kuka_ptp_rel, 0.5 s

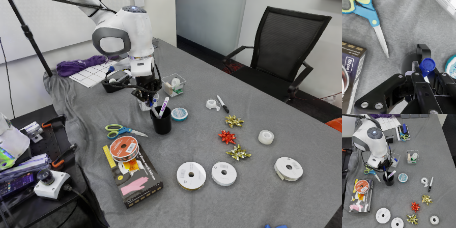R joints 13 20 -30 -128 17 146 47, 520 -163 136, 0 0 -100, 98 22 0, 17. Camera 264 -721 618, 40 62 -67, 82 -57 -5

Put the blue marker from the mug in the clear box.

PTP_REL {A1 3.69, A2 -8.74, A3 -3.70, A4 -0.02, A5 -7.97, A6 -7.50, A7 5.07}
GRIP(0.0)
